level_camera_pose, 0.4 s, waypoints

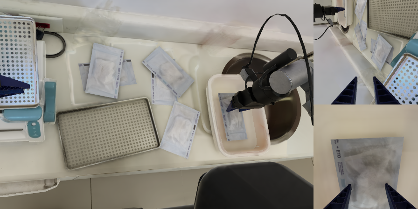R 589 810 278, -1 100 -1, 99 1 13, 53. L -85 609 203, 83 51 23, -49 86 -14, 27. Camera 852, 32 90 30, 94 -34 0
R647703320499600499599501513053 L479652301583551523451586486027

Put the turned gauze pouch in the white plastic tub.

R647706320499600500599501513068 L479652301583551523451586486028
